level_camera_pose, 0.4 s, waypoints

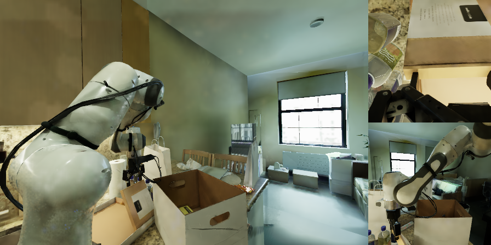R -309 365 901, 0 100 2, -50 1 -87, 88. Camera 574, 0 0 100, 100 2 0
R423591475500600502450501413088

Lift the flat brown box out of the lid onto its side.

R439586463500600499452499412088
